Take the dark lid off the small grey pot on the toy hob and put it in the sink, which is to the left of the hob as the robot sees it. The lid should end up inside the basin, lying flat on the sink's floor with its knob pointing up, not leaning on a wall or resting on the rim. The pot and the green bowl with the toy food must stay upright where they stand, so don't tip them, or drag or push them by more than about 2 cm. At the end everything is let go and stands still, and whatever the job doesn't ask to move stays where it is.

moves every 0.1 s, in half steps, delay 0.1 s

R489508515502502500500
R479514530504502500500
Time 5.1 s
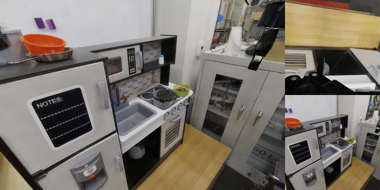C530 R581540347478597489438478425088e643457245

R461526556508504501500
R447534574510504501500
R429546596514506503500
R417552613514508503500
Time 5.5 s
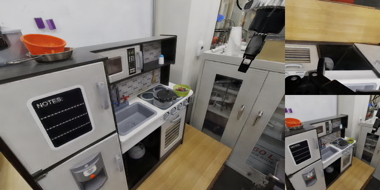C530 R578543353477597494437481425088e640456249

R407562632516510502500
R400568647518510500500
R395576655520510500500
R393580659520510500500
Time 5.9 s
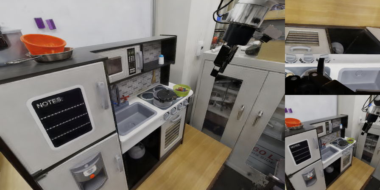C530 R565552370476597505434487426088e628454262

R394584661520510500500
R396586661522510500500
R401584655522508500500
R406584644520506500500
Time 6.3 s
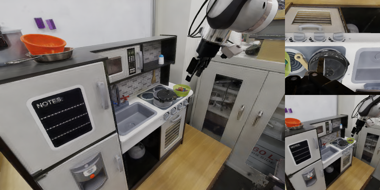C530 R551564391476596517429494430088e611457279

R416576625516504500500
R427566612514502501500
R441552592510500501500
R452542579506498501500
